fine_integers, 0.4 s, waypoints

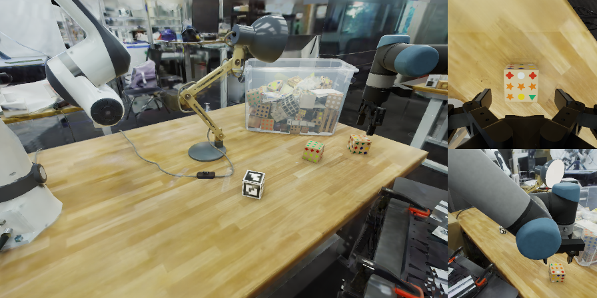R 369 -409 99, 0 0 -100, -43 90 0, 85. Camera 368 486 431, 51 -71 -49, -82 -57 -2
36885,-40861,9852,-6919,30590,44,8482

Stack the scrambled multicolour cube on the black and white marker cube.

37182,-41137,4193,-6925,30603,124,7600
